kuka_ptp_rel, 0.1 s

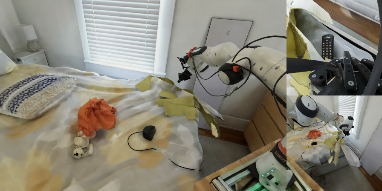R joints 3 77 -30 -52 71 133 140, 852 -124 97, 45 28 -85, -7 -94 -35, 0. Camera -68 646 712, 75 -35 -56, -40 -91 4

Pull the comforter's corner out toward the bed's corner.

PTP_REL {A1 -0.20, A2 2.12, A3 0.60, A4 2.17, A5 0.46, A6 1.41, A7 -0.38}
